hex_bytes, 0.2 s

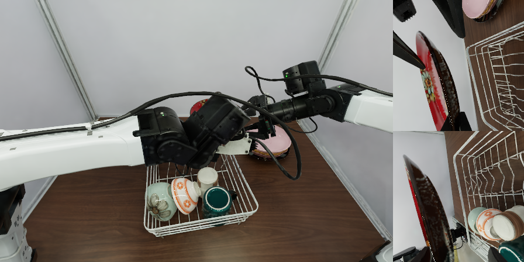R 122 309 412, -86 47 21, 46 88 -12, 57. L 43 301 369, 23 46 86, -17 89 -43, 6. Camera 582, 0 63 77, 100 0 0

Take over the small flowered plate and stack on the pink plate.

8038058038008008005FA800800800800800800FFF
